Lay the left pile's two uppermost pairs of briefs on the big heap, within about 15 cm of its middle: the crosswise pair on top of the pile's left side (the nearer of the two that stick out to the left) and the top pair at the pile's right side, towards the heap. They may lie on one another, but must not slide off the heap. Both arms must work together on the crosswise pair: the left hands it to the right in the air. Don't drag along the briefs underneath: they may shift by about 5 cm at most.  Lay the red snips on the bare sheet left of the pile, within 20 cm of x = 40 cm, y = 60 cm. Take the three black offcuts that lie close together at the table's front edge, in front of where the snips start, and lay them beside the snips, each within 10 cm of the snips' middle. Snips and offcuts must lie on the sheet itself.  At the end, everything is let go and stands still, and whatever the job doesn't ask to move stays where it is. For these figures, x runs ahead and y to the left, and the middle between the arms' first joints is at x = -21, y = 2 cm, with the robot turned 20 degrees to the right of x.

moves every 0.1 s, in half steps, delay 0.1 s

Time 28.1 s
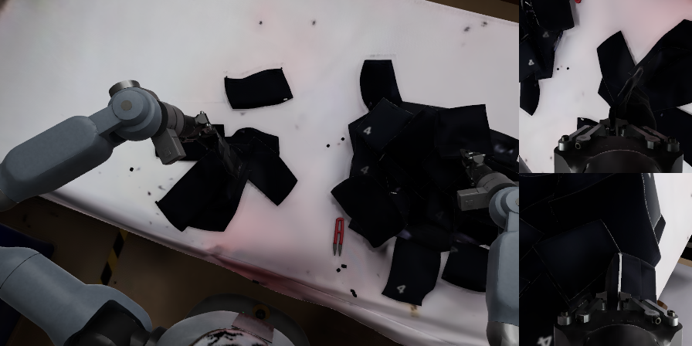C570 R649763362508568573472431567016e621710220 L477729360539587530417547470009e372665289

R497504499
hold
hold
hold
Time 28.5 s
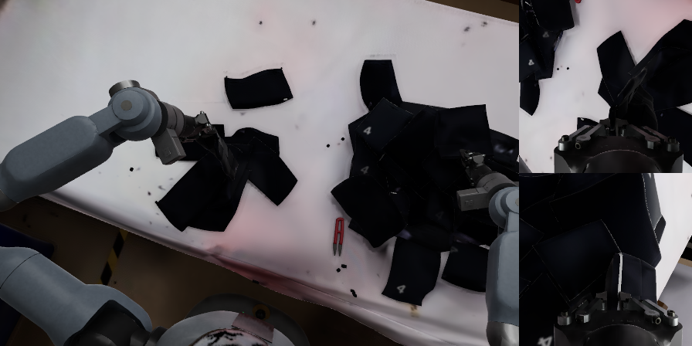C570 R649763362508568573472431567016e621710220 L477729360539587530417547470009e372665289

hold
hold
hold
hold
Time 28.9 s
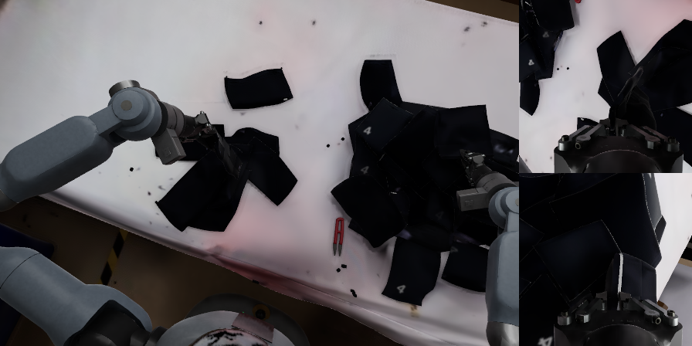C570 R649763362508568573472431567016e621710220 L477729360539587530417547470009e372665289

hold
hold
hold
hold
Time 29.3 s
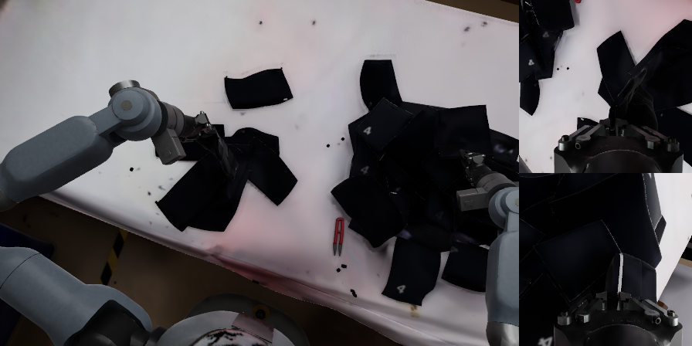C570 R649763362508568573472431567016e621710220 L477729360539587530417547470009e372665289

hold
hold
hold
hold
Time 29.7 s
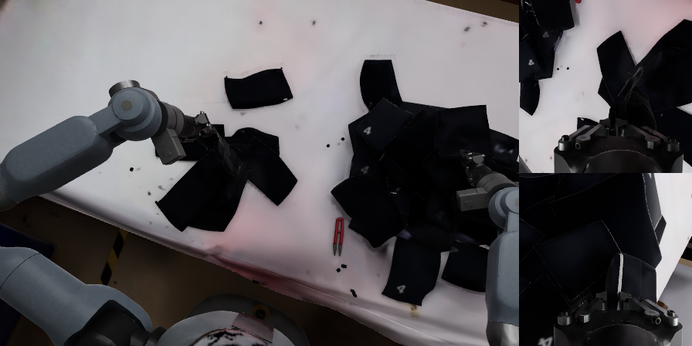C570 R649763362508568573472431567016e621710220 L477729360539587530417547470009e372665289

hold
hold
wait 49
R500498500500500500540
R500498500500500500540
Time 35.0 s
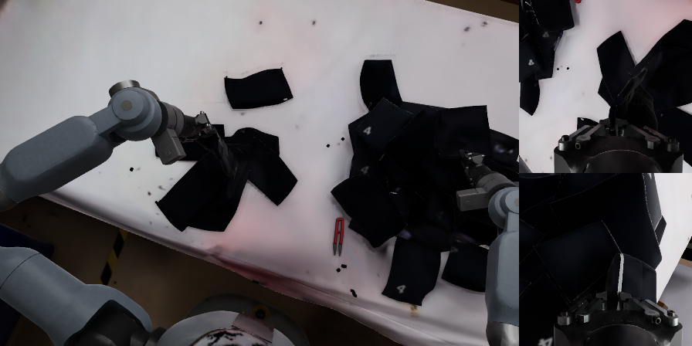C570 R648764362508568573472432567023e621710218 L477729360539587530417547470009e372665289

R502468467502502499540
R505434436502502499537
R510420444499508509525
R502422473497512519514
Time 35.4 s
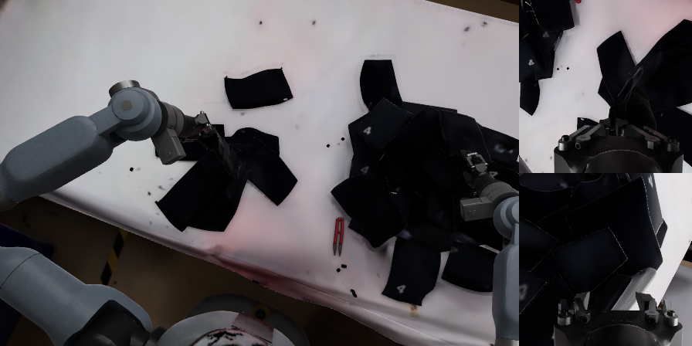C570 R647757352507571571476432570076e623707213 L477729360539587530417547470009e372665289

R504420494497514525500
R514414499496516527500
R518418502496518527500
R515420505496518527500
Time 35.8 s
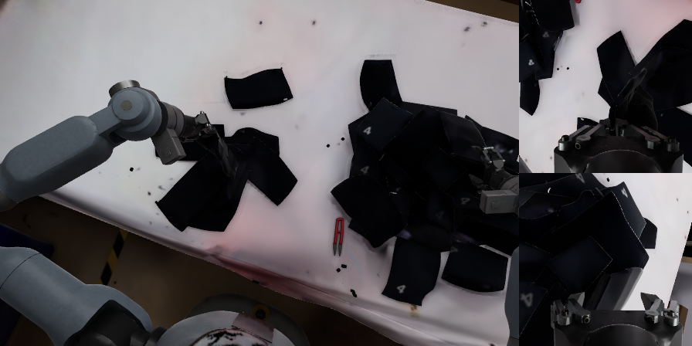C570 R646744350498575566496434575079e624703216 L477729360539587530417547470009e372665289

R514422503494516528500
R515420505494516528500
R517446504498512516500
R514472503504506505500
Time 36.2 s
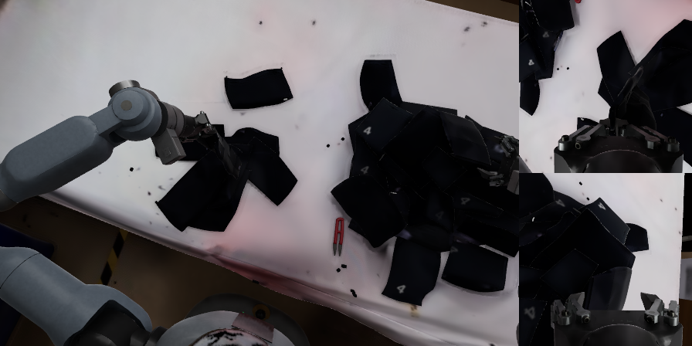C570 R647732351491577563514439578079e624700222 L477729360539587530417547470009e372665289

R508490499
R508490499
R509488501
R509488501
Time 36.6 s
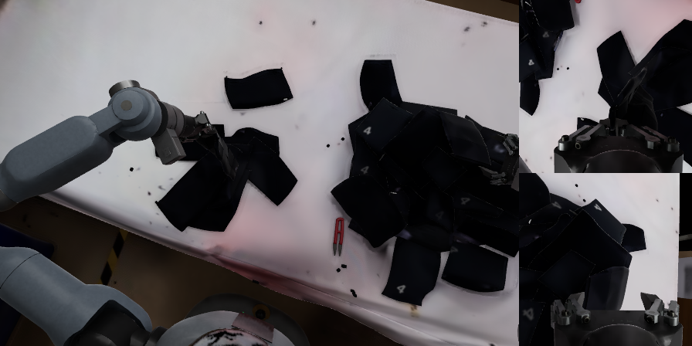C570 R647732351490577563514438578079e624700222 L477729360539587530417547470009e372665289

R507490502
R504492500
R504496500
hold
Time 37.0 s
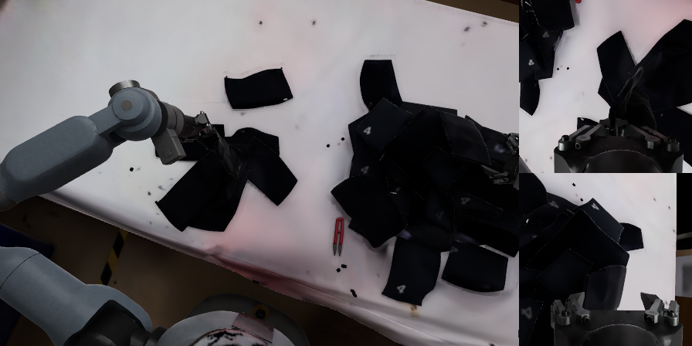C570 R648731351491577564515438577079e624699222 L477729360539587530417547470009e372665289

hold
hold
hold
hold
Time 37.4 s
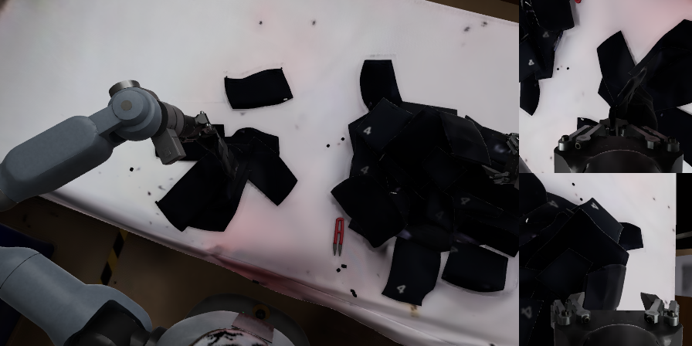C570 R648731351491577564515438577079e624699222 L477729360539587530417547470009e372665289

hold
hold
R493498505e499500503
R475488518505498502500e500500504
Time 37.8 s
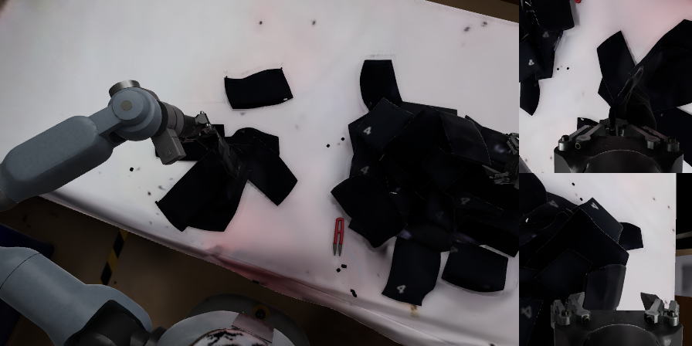C570 R648731351491577564515438577079e624699223 L477729360539587530417547470009e372665289

R449472539512494508500e497500510
R421460557518490512500e497498514
R400446569523488515500e496498517
R379434575526486518500e495498519
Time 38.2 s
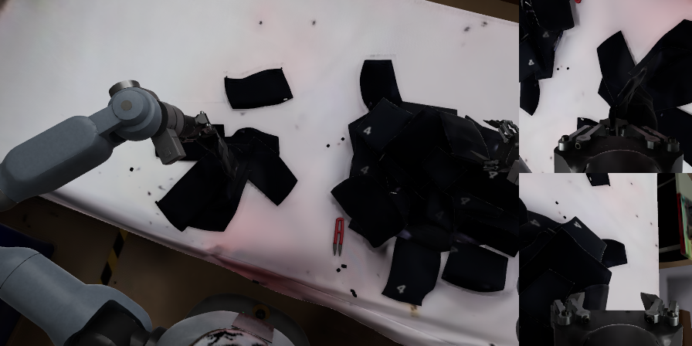C570 R634722362482566573517429569079e623699225 L477729360539587530417547470009e372665289

R358418577530486522500e494498524
R341404575532484526500e493498526
R327392568531482531500e491496532
R318382556532484537500e490494534
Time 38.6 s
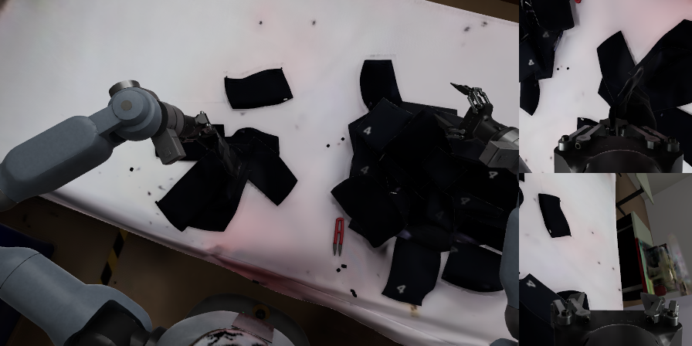C570 R603701378462541583526419552079e622698230 L477729360539587530417547470009e372665289

R315376543529484542500e489494532
R313376528526484544500e489492537
R320378517523486547500e487490537
R328386505517486549500e485488538
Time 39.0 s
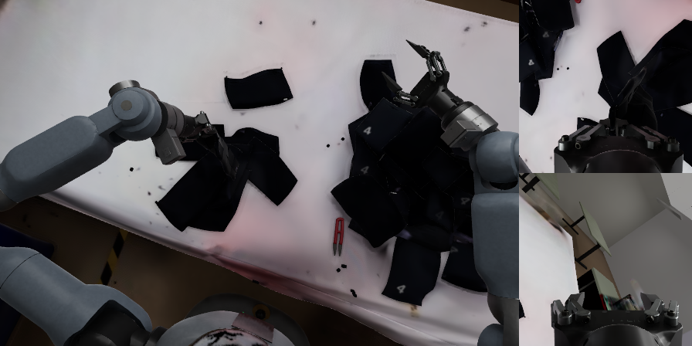C570 R567672385446507584550423538079e619697237 L477729360539587530417547470009e372665289

R335400496509488550500e484488541
R347414489501490551500e482486541
R357434485494490550500e482484541
R368460485488492546500e481484540
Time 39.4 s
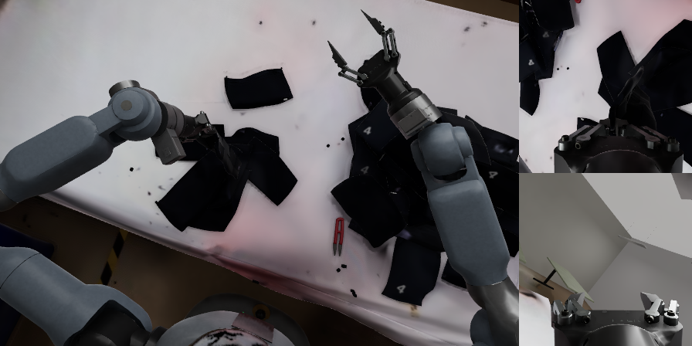C570 R538653385444482581575447540079e616694245 L477729360539587530417547470009e372665289

R373486483480496542500e479482540
R379514481472498537500e479482538
R381538476467498530500e478480537
R388562471465498525500e479480534
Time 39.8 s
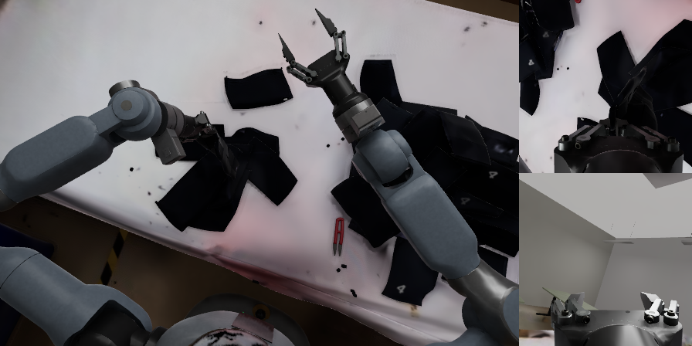C570 R516653382450482585586480546079e612690253 L477729360539587530417547470009e372665289

R394586464462500517500e479480534
R401606457456502509500e478480532
R407616444456502502500e478478530
R416622434458502497500e479478528
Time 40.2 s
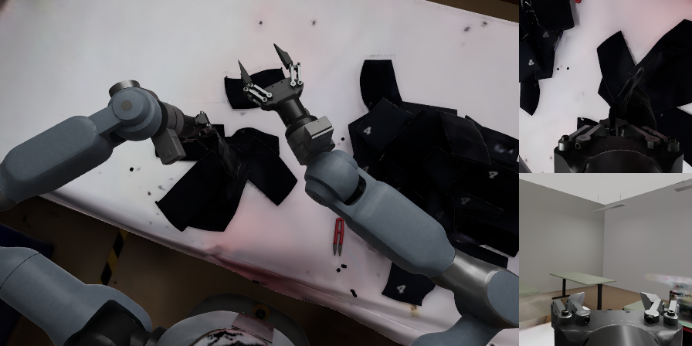C570 R498673375454504589589503546079e607686260 L477729360539587530417547470009e372665289

R428628427460500490500e478480526
R443626421462500485500e479482523
R457620418466500483500e480482521
R465612417469500482500e482484520
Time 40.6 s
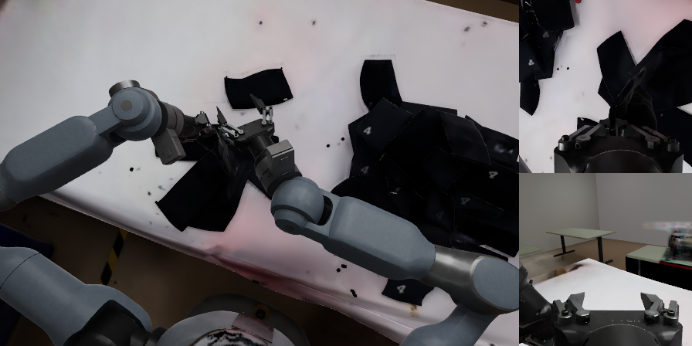C570 R488699361458533585591508542079e603682265 L477729360539587530417547470009e372665289

R479600420471500481500e481484518
R485586424476498482500e484486515
R494570436482498481500e487488511
R496558446485498484500e489492511
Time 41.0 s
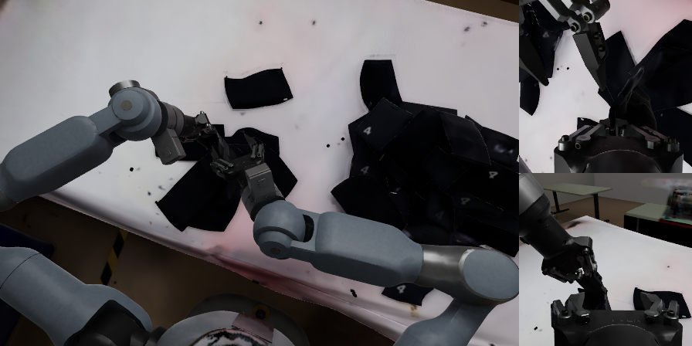C570 R486717347465552578592504539079e600679267 L477729360539587530417547470009e372665289

R497540460489498489500e492494507
R499524475493498494500e495496504
R499512487e497498503
R497508493
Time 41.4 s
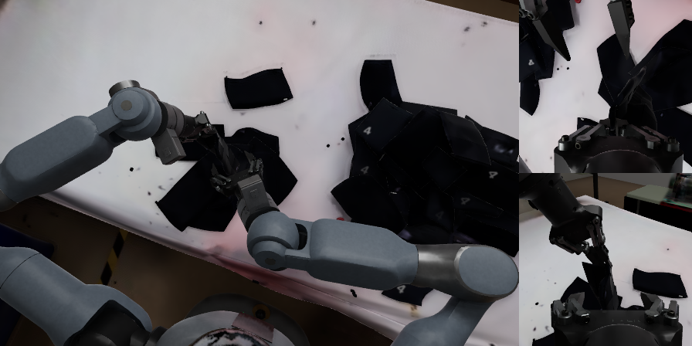C570 R485722342467557575592501540079e599678269 L477729360539587530417547470009e372665289

R499506496
R499504496
R499504496
R499506496
